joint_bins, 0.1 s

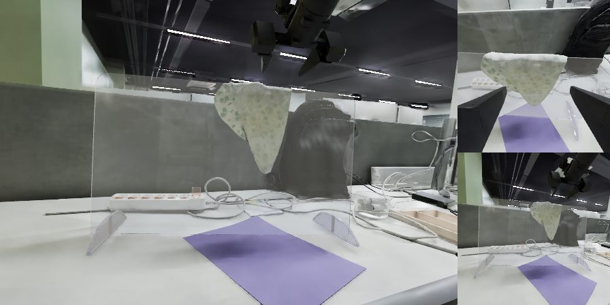R joints 10 78 94 -48 19 11, 382 10 419, 84 -18 -50, -21 -98 0, 86. Camera -55 315 270, 92 -39 -8, -38 -92 5

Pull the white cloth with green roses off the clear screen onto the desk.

129 129 129 128 130 128 255
